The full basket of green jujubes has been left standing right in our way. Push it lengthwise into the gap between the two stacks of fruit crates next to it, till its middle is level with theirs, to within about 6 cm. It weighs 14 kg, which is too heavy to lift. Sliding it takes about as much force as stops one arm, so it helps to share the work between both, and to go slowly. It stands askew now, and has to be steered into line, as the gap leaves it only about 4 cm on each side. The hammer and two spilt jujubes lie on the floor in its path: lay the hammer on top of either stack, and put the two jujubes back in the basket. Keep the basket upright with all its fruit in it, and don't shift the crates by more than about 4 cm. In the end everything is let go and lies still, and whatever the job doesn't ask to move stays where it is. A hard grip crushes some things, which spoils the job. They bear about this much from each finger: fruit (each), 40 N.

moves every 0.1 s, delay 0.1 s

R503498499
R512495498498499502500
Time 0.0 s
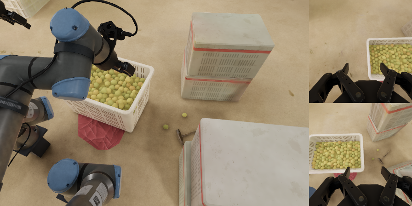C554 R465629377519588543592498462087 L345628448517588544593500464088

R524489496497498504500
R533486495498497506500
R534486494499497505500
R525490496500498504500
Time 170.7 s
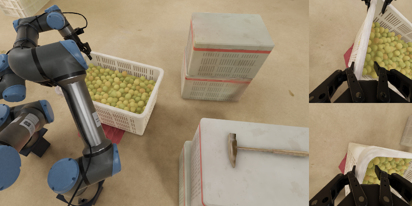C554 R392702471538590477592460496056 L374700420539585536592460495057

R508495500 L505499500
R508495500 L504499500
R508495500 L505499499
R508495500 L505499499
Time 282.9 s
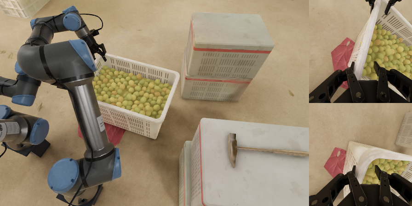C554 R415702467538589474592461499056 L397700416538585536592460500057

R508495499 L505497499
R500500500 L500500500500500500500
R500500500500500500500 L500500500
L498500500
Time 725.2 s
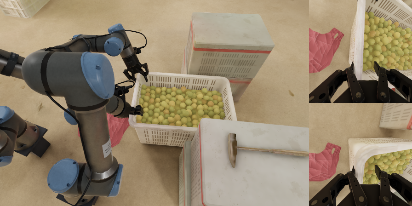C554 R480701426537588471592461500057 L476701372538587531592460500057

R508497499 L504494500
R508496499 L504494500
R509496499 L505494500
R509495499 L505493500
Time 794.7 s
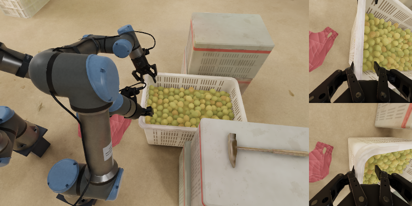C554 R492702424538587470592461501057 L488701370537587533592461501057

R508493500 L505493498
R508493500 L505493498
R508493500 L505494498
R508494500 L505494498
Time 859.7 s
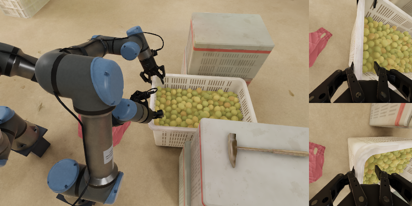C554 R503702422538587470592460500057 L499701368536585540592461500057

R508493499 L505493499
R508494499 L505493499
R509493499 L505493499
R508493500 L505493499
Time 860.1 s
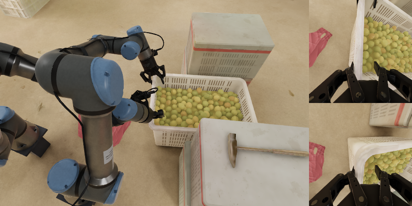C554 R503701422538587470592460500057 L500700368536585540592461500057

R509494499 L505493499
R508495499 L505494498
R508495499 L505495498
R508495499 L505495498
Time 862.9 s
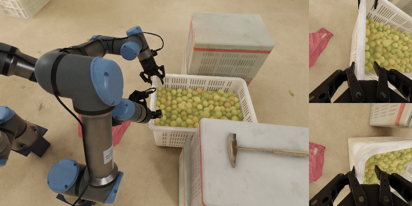C554 R503702422538587470592460500056 L498700368536584540592460500056

L503504498
R501501499 L504503498
R502501499 L504502499
R503500499 L503500500
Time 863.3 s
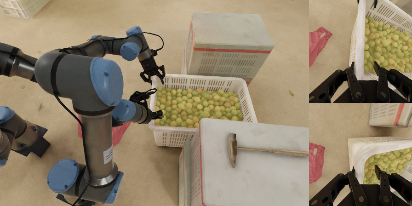C554 R503702422539587470591459500056 L499701368536584539592460500056

R503499499 L502499499
R504499499 L502499499
R505498499 L502499499
R505498499 L503498500
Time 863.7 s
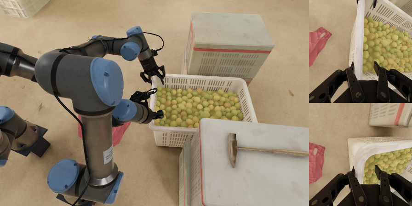C554 R503702422538588470592460500056 L500701368536584539592460500056

R506498499 L503498499
R507497499 L504497499
R507497499 L504496499
R507496499 L504496499
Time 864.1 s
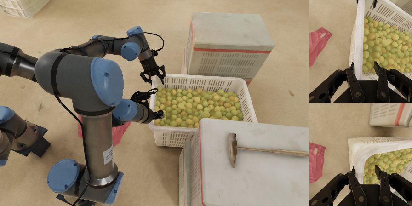C554 R503702422538588470592460500057 L500701368535585539592461500057

R507496499 L505495499
R508495499 L505495499
R508495499 L505494499
R508495499 L505494499
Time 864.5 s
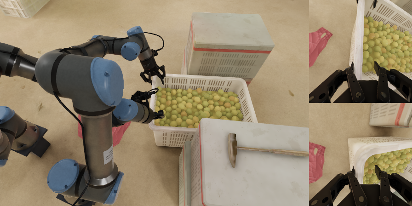C554 R503701422538588470592460500057 L500701368535585540592462500057

R508495499 L505495499
R508495499 L505494499
R508494499 L505494499
R508494499 L505494499
R508494499 L505494499
R508494499 L505493499
R508495499 L505494499
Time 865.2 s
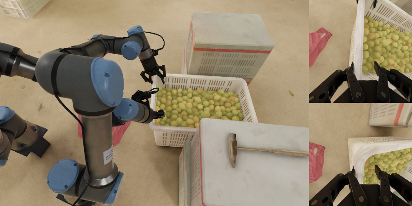C554 R504701422538588470592461500057 L500700368535585540592462500057

R508495499 L505494499
R508495499 L505494499
R509495499 L506494499
R508496499 L506495499
R509496499 L506495499
R508496499 L505495499
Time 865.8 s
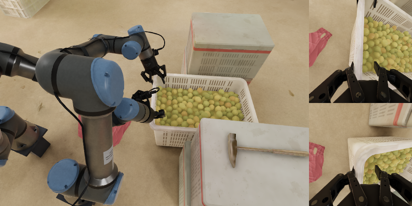C554 R504700422538588470592461500057 L501700368535585540592462500057

R508496499 L505496499
R508496499 L505496499
R508496499 L505495499
R508497499 L505496499
R508497499 L505496499
R509497499 L506496499
R509496499 L506496499
R509496499 L506496499
R509496499 L506496499
R500500500500500500500 L500500500500500500500
R500500500 L500500500
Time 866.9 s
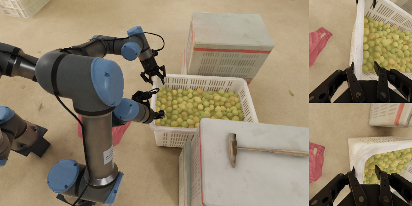C554 R504702421538588470592460500056 L500701368535585539593462500056

R494499500
R496498500
R496499500
hold
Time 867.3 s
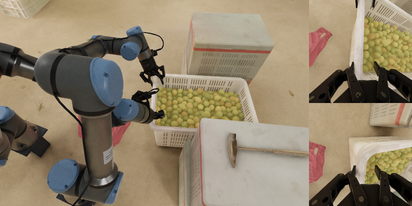C554 R502701421538588470592460500056 L500701368535585540592462500056

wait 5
R501501501 L500501500
R503501501500500498500 L500502500501500498500
R505502501 L500503501
R506503501 L499504501
R504503500 L500503501
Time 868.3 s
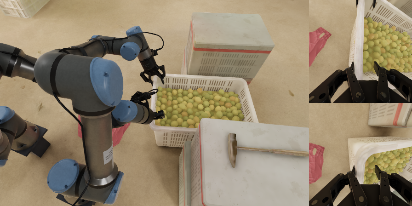C554 R503701422539587471591459500056 L500701368537584540592460500056

R504501500 L501501500
R503500500 L502499500
R504500500 L502498500
R504499500 L502498500
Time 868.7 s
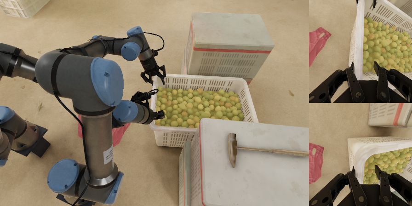C554 R504702422539587470591459500056 L501701368536584540592460500056

R505499500 L502498500
R506498500 L503497500
R507498500 L503496500
R507498500 L504496500
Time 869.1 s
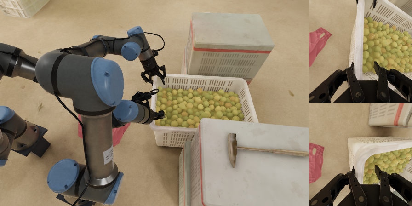C554 R504702422538587470592460500056 L501701368536584540592461500057

R507497500 L504495500
R507497500 L504495500
R507496500 L504494500
R508496500 L504494500
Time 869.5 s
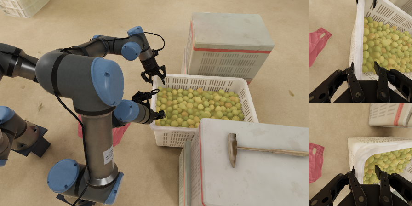C554 R504701422538587470592460500057 L501701368535584540592461500057

R508496500 L505493500
R508496499 L505493500
R508495499 L505493500
R508496499 L505493500
R508495499 L505493500
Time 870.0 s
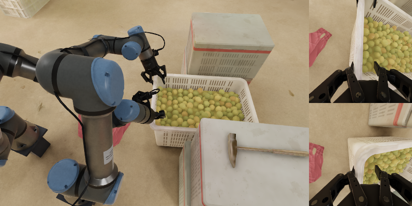C554 R504701422538587470592460500057 L501701368535585540592462500057

R508495499 L505493500
R508495499 L505492500
R508496499 L505493499
R508496499 L505493500
R508496499 L505493500
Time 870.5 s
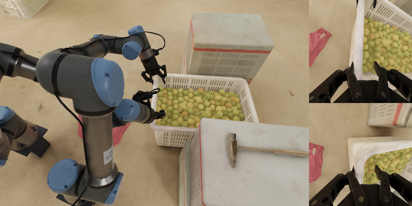C554 R505701422538587470592460500057 L501700368535585540592462500057

R508496499 L505494500
R508496499 L505494499
R508496499 L505494499
R508497499 L505494499
R508497499 L506494500
R508497499 L506494500
R509497499 L506494500
R508497499 L506494500
R508497499 L505494499
R500500500500500500500 L500500500500500500500
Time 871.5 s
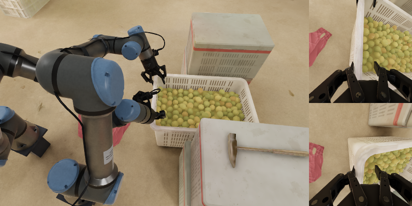C554 R504701422538587470592460500056 L501701368535585540593462500057

L500500500
R496499501 L496502501
R499497501 L491501502
R499497501 L492501502
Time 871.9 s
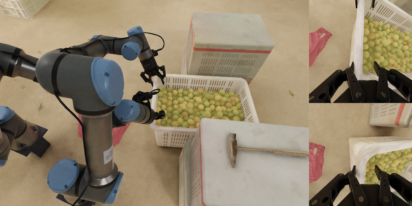C554 R503701422538587470592460500056 L500701367535585540593462500056

L497499501
L500500501
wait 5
R502501499 L501500499500500498500
R503502499 L503501499501500497500
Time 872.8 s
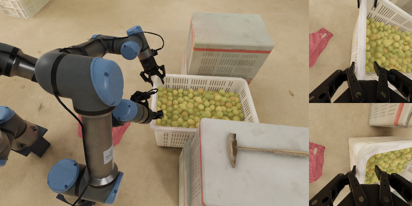C554 R503701422538587470592460500056 L499701368535585540592462500056

R505503498 L505502499
R505504498 L505504498
R504504498 L504502498
R503503498 L503500498
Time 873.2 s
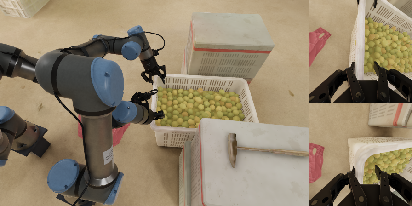C554 R504701422538588470592460500056 L501701368537583541591459500056

R504501498 L502498499
R504501498 L502498499
R505501498 L502498499
R506500498 L502498499
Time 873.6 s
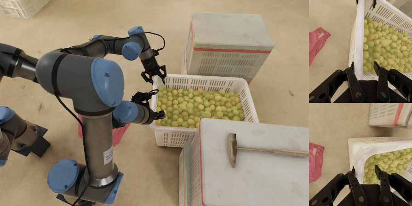C554 R504701422538588470592460500056 L501701368537584541592460500056

R506500498 L503497499
R507499498 L503497499
R507499498 L503496499
R508498498 L504496499
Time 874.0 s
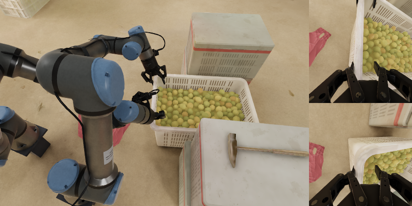C554 R504701422538588470592461500057 L501701368536584541592460500057

R508498498 L504495499
R508497498 L504495499
R508497498 L504494499
R509497498 L505494499
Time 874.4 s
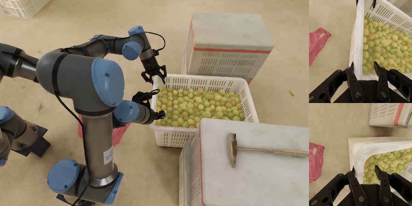C554 R504701422538588470592461500057 L501701368536584541592461500057

R509496498 L505493499
R509496498 L505493499
R509496497 L505493499
R509496497 L505493499
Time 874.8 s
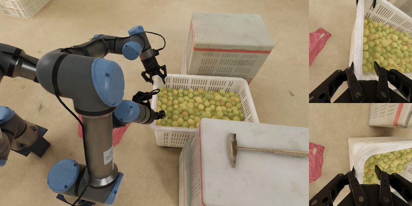C554 R505701422537588470592461500057 L502700368536584541592461500057

R509496497 L505493499
R509495498 L505492499
R509496497 L505493499
R509496497 L505493499
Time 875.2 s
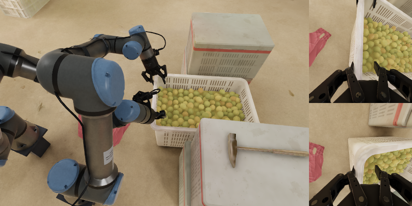C554 R505701422537588470592461500057 L502700368536584541592461500057

R508497497 L505494499
R509497497 L505494499
R509497498 L505494499
R509497498 L505494499
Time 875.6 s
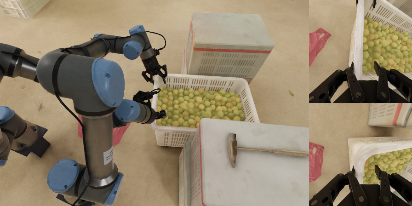C554 R505700422537588470592461500057 L502700368535584541592461500057

R509497498 L505495499
R509498497 L505495499
R509498497 L505495499
R509498497 L505495499
R509498498 L505495499
R510497498 L506495499
R509498497 L505495499
R510498497 L505495499
